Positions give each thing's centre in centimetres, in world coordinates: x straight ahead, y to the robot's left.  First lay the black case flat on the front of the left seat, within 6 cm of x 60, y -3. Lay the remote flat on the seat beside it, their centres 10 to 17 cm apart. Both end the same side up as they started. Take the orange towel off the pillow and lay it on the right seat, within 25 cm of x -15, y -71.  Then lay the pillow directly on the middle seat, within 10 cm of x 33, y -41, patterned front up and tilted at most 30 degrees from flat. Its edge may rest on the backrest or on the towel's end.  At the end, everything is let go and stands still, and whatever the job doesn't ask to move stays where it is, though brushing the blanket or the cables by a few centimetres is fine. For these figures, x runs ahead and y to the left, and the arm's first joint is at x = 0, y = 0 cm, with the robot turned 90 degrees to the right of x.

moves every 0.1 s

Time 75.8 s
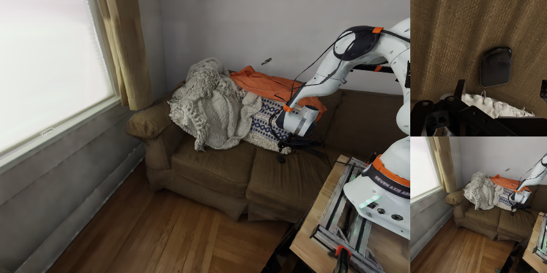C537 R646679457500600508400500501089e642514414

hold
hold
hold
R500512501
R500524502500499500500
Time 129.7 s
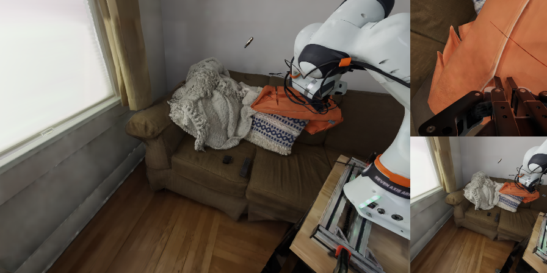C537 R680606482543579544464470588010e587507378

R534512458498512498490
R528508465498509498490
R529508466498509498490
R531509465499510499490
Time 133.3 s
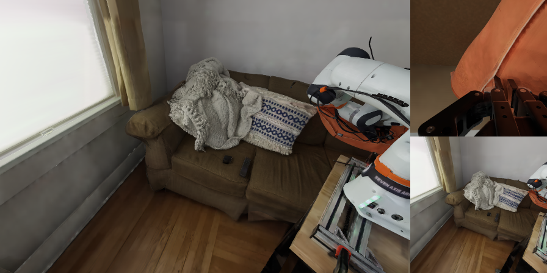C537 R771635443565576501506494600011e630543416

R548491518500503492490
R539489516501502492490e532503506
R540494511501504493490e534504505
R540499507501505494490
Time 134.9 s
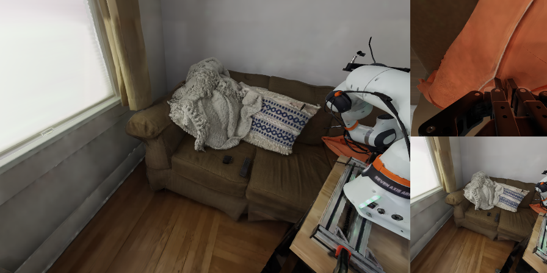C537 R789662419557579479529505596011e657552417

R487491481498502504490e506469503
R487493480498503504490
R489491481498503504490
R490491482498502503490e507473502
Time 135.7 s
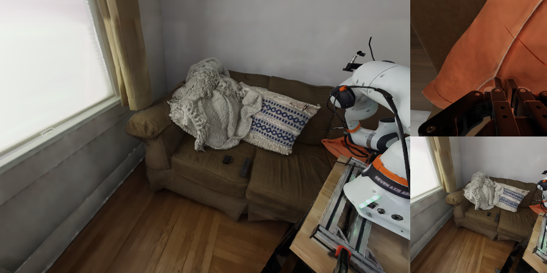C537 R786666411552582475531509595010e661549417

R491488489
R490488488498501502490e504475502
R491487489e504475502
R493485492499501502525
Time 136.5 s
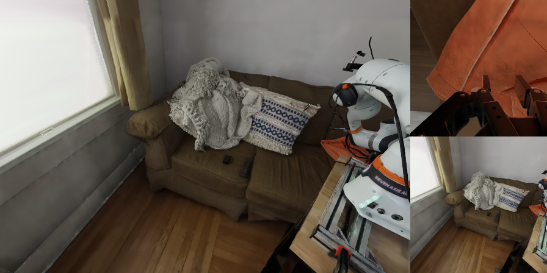C537 R785667407550582473532511594036e663547417

R492486500
R492487500
R494489501
R496493501
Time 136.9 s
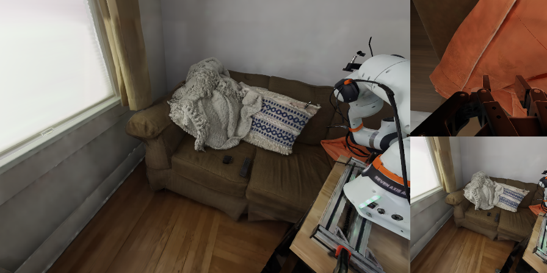C537 R783664407550582473532511594036e663543417

R498497501
hold
R501502499
R502502499
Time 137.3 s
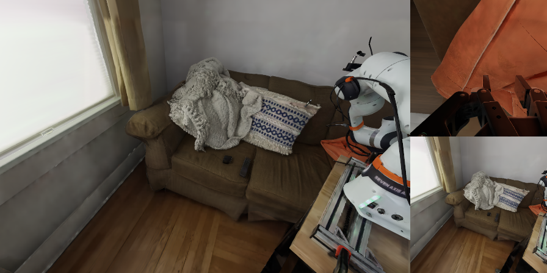C537 R782663407549583473533511594036e663541418

R503502500
R503501500
R503501500
R503501500
R503501500
R503501500
R503501501
R502500502
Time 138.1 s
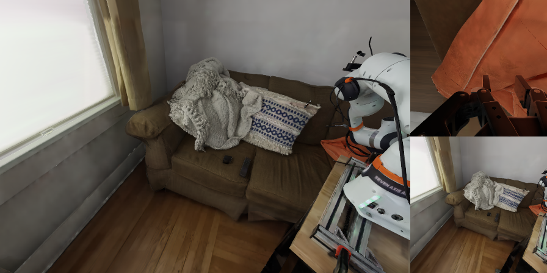C537 R783664407550583473532511594036e663541418

R502500502
R502500502
hold
hold
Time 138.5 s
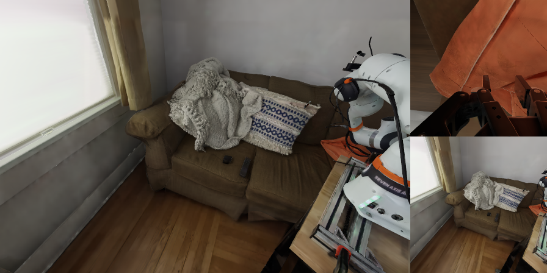C537 R783663407550582473532511594036e663542418

hold
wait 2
R494487502499502498500
R488475504498503495500
R473459506496505495540
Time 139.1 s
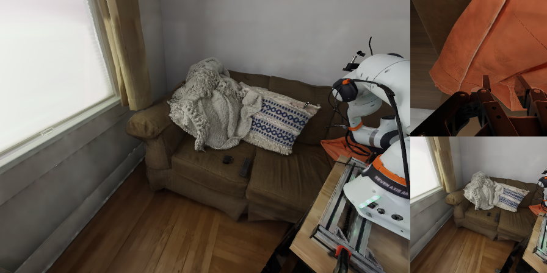C537 R783660409552581473534510594037e658542418

R457448507494507495540
R443443506493508498540
R435442504493509500540
R430445501493510503532
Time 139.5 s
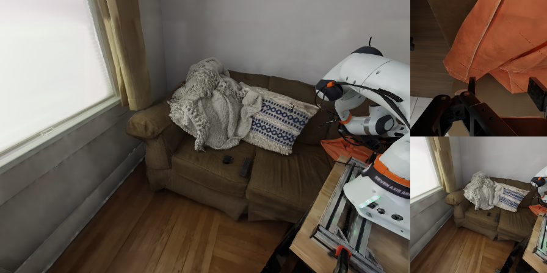C537 R770645415554577465540514591070e637539417

R428449498494510505523
R435457496496510506515
R442464494497509507506
R460478491498507507500
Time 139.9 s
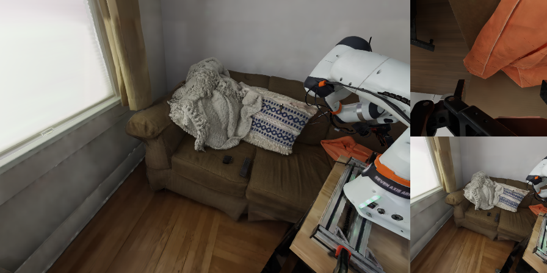C537 R753632418550576458546518587089e620533413

R476489489499505506500
R487496488499503505500
R493499488499502504500
R493500489499502504500
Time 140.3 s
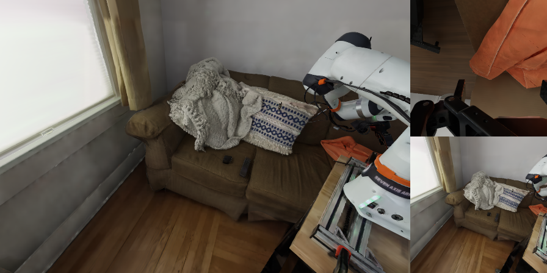C537 R750630417548576456548519586089e618531411

R493500492500502504500
R493501494500502504500
R494501497501501504500
R495502500501501503500
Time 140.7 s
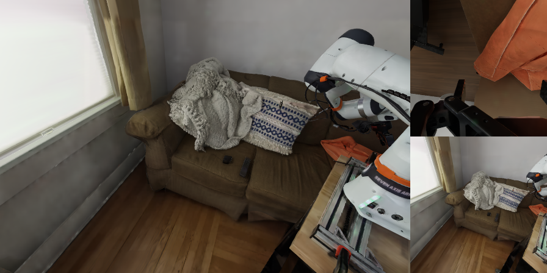C537 R749629415545577455548521585089e618528411

R497502501
R499502501
R500502500
R501502499
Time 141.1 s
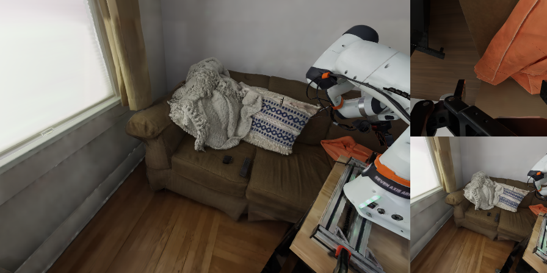C537 R748630416543578456549521585089e619526411

R502501499
R503500499
R503499500
R503499500
R503499500
R503499500
R502502500500500499500e499506501
R497512500502503502500e503508502
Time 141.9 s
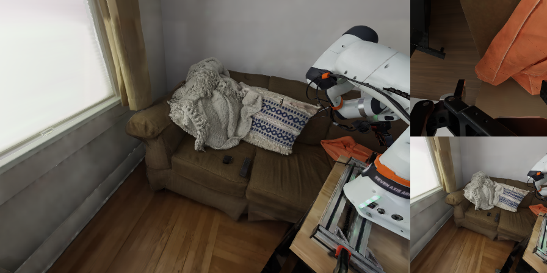C537 R748630415543578455549522585089e620526412

R489526501504508506500e509512505
R478545503508514512500e516516508
R468563510511520518500e524522512
R457577518514524524500e532528514
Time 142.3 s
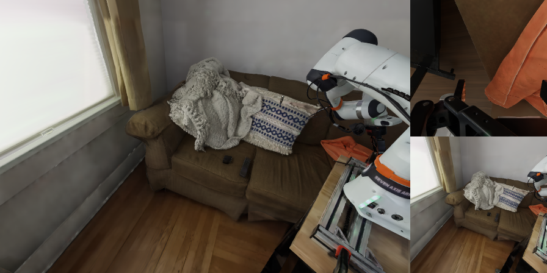C537 R740642414527586456558522578089e623529413

R446586528516526529500e539532515
R436590540519527533500e543535514
R425588553521527537500e547537512
R418580566524526541500e549538509
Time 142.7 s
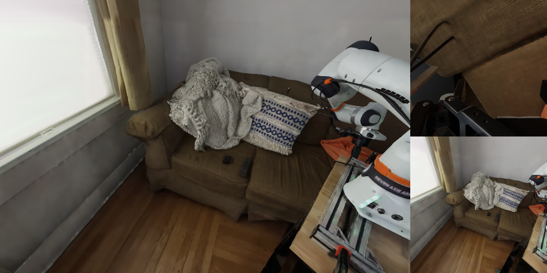C537 R719667424485594471570531564089e634537417

R414567578526525543500e550539507
R416550587528524544500e551538504
R422531592530522544500e550537501
R432512593531519542500e548536498
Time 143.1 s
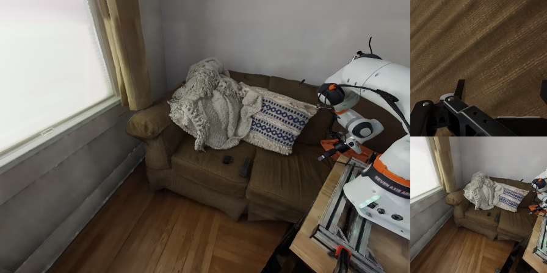C537 R692681448442581506569546556089e646546418

R445496589530517539500e545533496
R458485580529514534500e540531494
R470479567526512529500e534527493
R480480552522509523500e527523493
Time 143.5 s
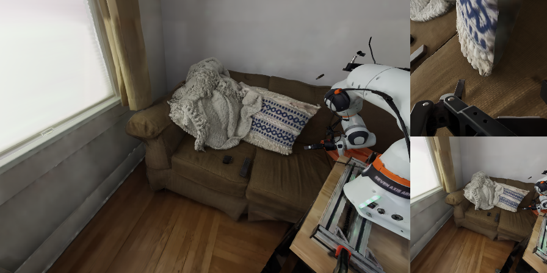C537 R679676470422552535561553559089e657553417

R487485535516506516500e519518494
R493493521510503509500e512514496
R495498511506502505500
R496500507504501503500
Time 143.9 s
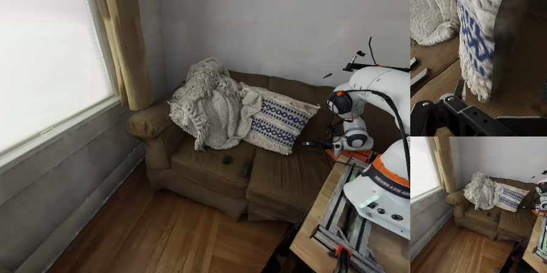C537 R678673476419542542559553561089e660555416

R496501505503501502500
R497502504503501502500
R497502503503501502500
R498502502503500502500
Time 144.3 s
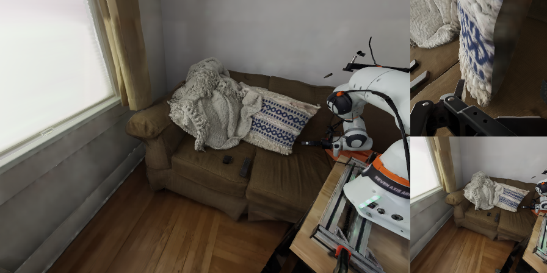C537 R677673477419540543559553562089e660556416

R499502500
hold
hold
hold
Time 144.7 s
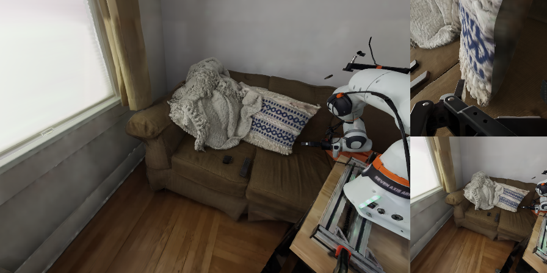C537 R677674477418538543558552563089e661557416

hold
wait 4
R492504504
R484507508
R475512513
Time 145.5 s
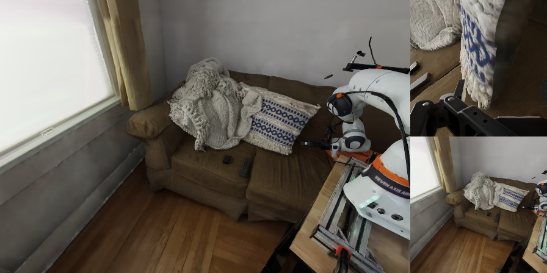C537 R675674478418537543557552563089e661557416

R471516516e497496501
R478516512498501498500e501494501
R480514511498500498500
R485509510
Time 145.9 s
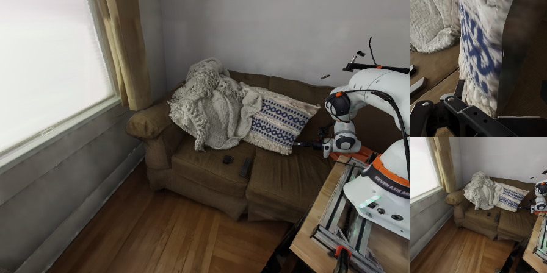C537 R666678482418536544557553563089e660558416

R488507510
R491506508498500497500e508490501
R492506506498500497500e509489501
R493504506
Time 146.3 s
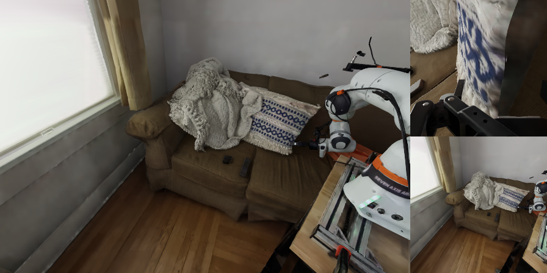C537 R662680484418537544557553563089e660558416

R495502506
R495503504
R493505503e508492501
R492505503e508492501
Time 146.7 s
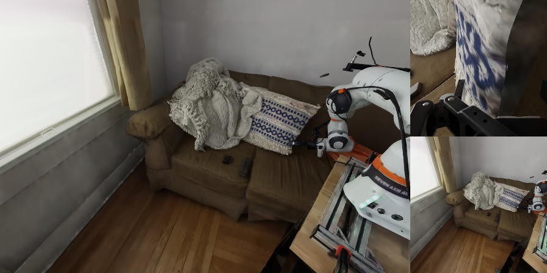C537 R661681486418537544557553563089e661558416

R495503503
R499501502499500498460
R501501500499499498460
R501501498498499498460
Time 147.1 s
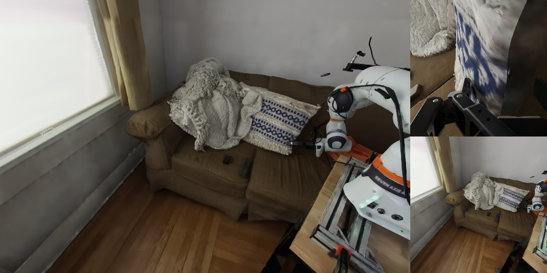C537 R659681487418536544557553563072e663557416

R501502498498499497460
R501503500498500497460
R501505502498501496460
R501505502498501496460
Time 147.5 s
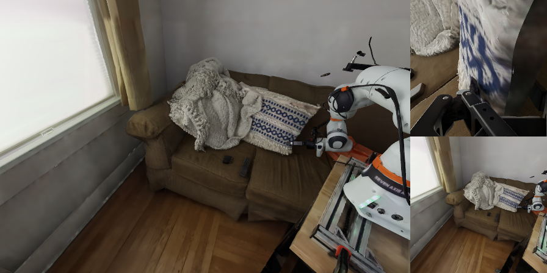C537 R659681486417536543556553564062e663557416

R501505502498501496460
R501505502498501496490
R501505502499501497490
R501505502499501497490
R501505502499501497490
R501505502498501497490
R501505502498501496490
R501505502498501496490
R501505502498501496490
R501505502498501497490
R501505502498501497490
R501505502499501497490
R501505502499501497490
R501505502499501497490
R501505502498501497490
R501505502498501496490
R501505502498501496490
R501505502498501496490
R512502495496502497490
R523499489494503497490
R533496479492504497490
R544493469490506497490
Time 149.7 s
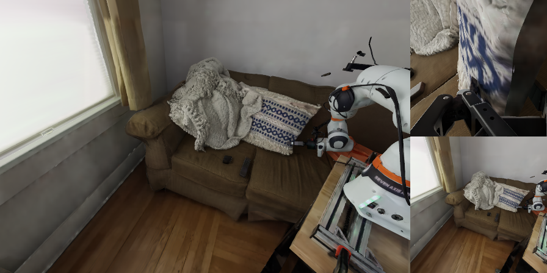C537 R662680485418537543557554563061e664556416

R540493470491506497490e516474502
R537490463491508498490e514467502
R533488458492510498460
R523488464493508498460
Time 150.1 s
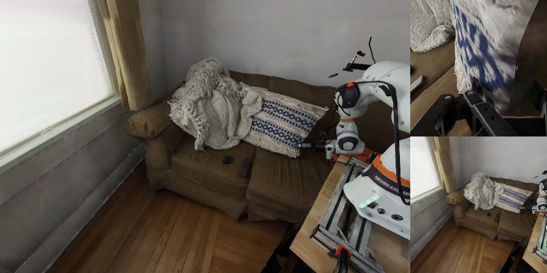C537 R671680477421540546561557555058e668551416

R519486460494509498460
R517483456494510497490
R513484463495508497490
R515480460495508497490
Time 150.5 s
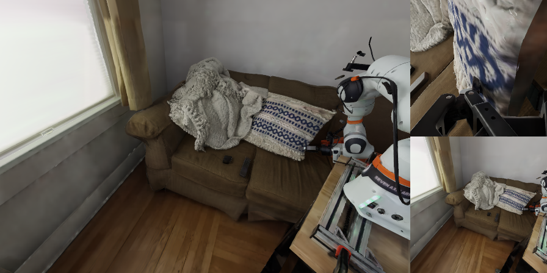C537 R675678468425543550565559548057e669545416

R516477457494509498490
R513478465495507498460
R515476461493507499460
R517474457491507499460
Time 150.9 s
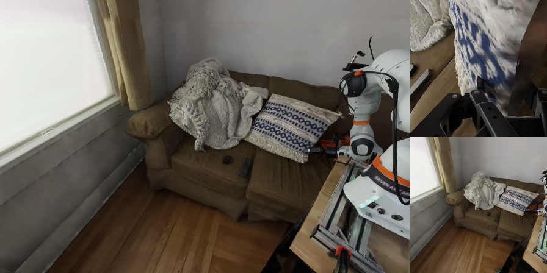C537 R678675459428546552568560541048e669539416

R516477464492506499460
R518475460490505500460
R519474457488505501490
R516477465489504502490
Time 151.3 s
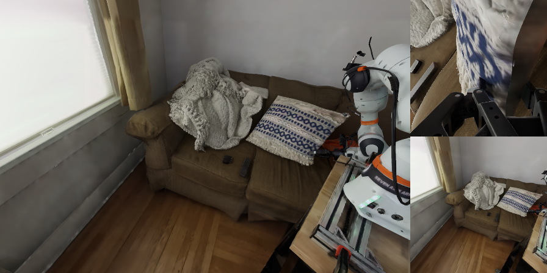C537 R681672449429549551569563535042e670535416

R517477461487504503460
R518477458484504505460
R515481465486503505460
R515484461484502508460
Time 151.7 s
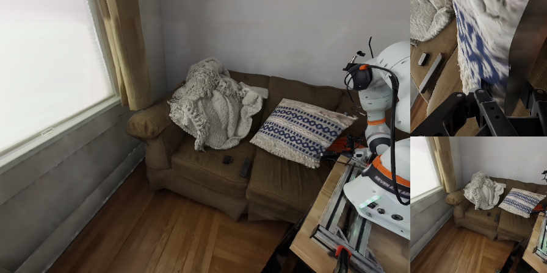C537 R685669440428552546567568528040e671532416

R515487457482500511490
R514491453481498516490
R514494451480496519490
R514500454482494522490
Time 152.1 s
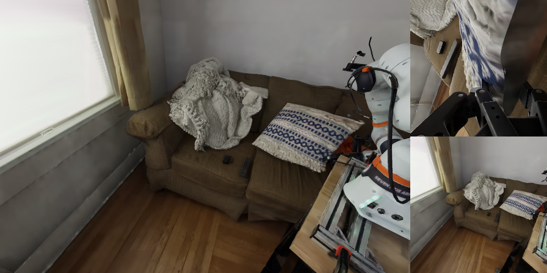C537 R686666428420548536557580520038e676534414

R513504457483492524490
R514508462486491523490
R514510468488490521490
R513511473489491518490
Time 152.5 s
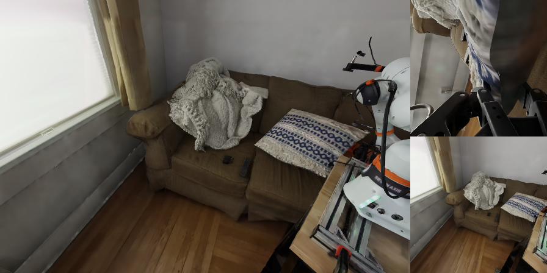C537 R689668419409533526538591516035e687546410

R511509478491492514490e532531478
R510508482492492511490e529523479
R510506484493493508490
R511506485493494506490
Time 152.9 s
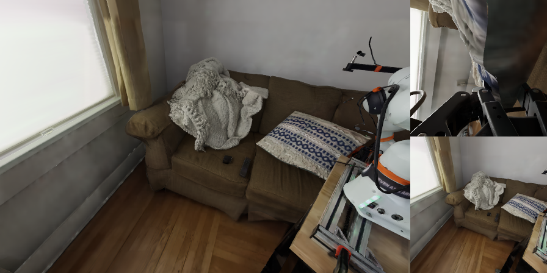C537 R691670416405525521528595516034e695553404

R510506484493495506490
R509507483493495506490e520516481
R509508482493495506490e522515479
R509507483493495505490
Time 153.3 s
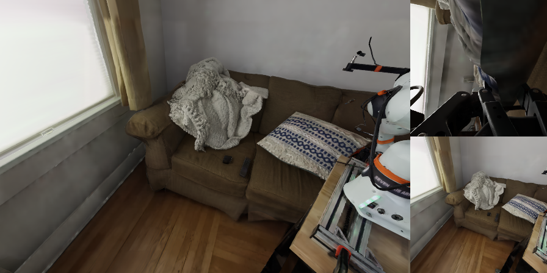C537 R693671415404520518523596516033e699556400

R509506485494497503540
R507505487494497501540
R505504488493497500540
R504504490495497500540
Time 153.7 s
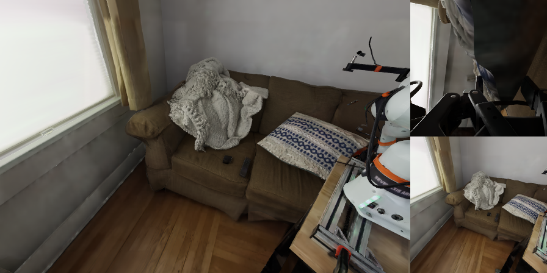C537 R694672413403518517521597514055e702558398

R503503492495497500538
R502503494496498500530
R501502496498499500521
R500501498499499500512
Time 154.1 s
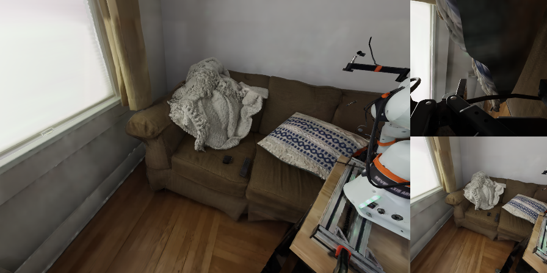C537 R694673412403519514521597511087e702558397

hold
hold
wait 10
R510497498502504501500
R521495497504508503500
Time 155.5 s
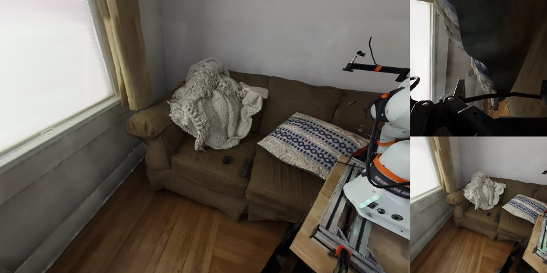C537 R695673411403519514521597511089e702559397

R530492496506514505500
R535492497508519507500
R530494499508518506500e535506461
R525496500509519507500e533507459
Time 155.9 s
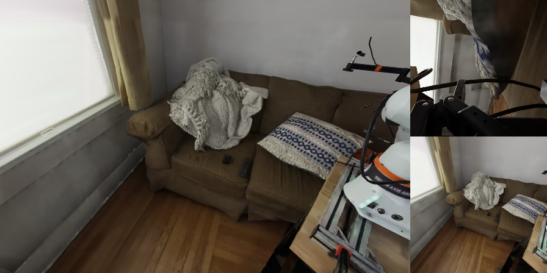C537 R703670409405514528518598513089e709560390

R519496504509518507500
R515496504508516506500
R513496504507515506500
R511496505507514506500
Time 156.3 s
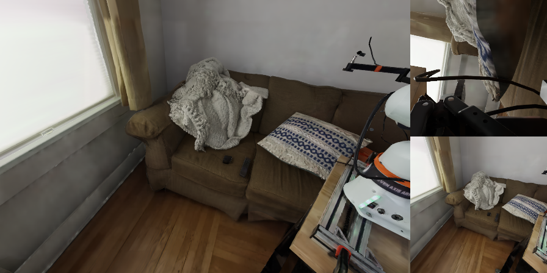C537 R708669408410506543515598516089e716561381

R511496507507515506500e516506471
R510497507506513505500e515504472
R512497506506515505500
R513498503506515505500
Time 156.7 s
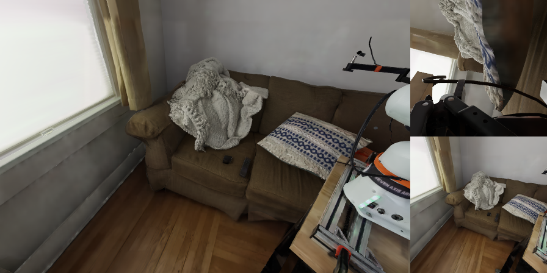C537 R710667408415499553511597520089e719562375

R510499502504511503500
R507500504503508502500
R504500506502505501500
R503500508501503501500
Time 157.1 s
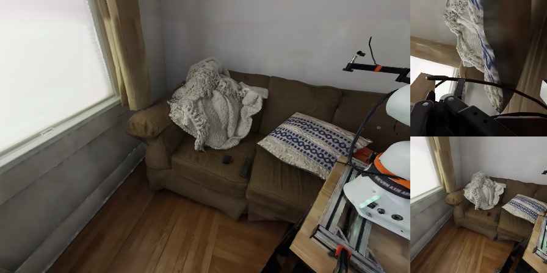C537 R711667407419496558511597521089e721563371

R502500508501503501500
R503500507501503500500
R504501506
R503501503
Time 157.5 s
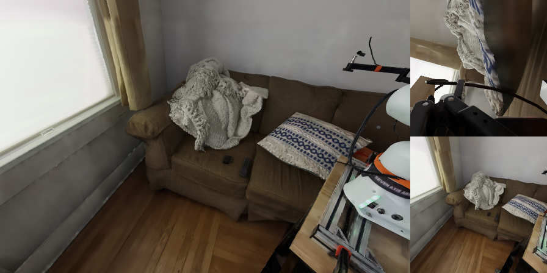C537 R711667409419496559511597522089e721563371

R503501501
R502501500
hold
hold
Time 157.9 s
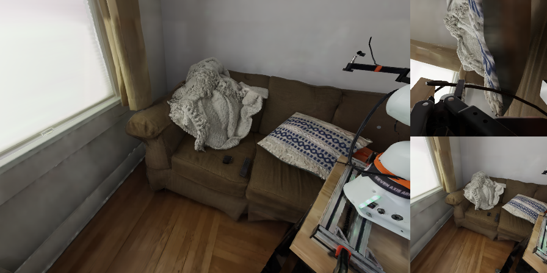C537 R712667409420495560511597522089e721563371

hold
hold
R499502501
hold
hold
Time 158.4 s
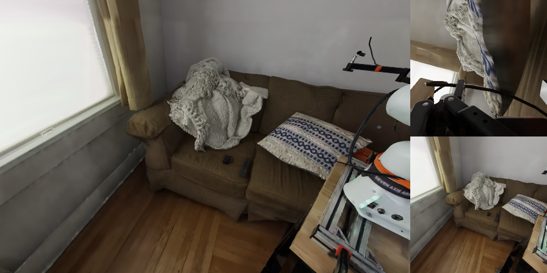C537 R712667409420495560511597522089e721563370

hold
hold
hold
hold
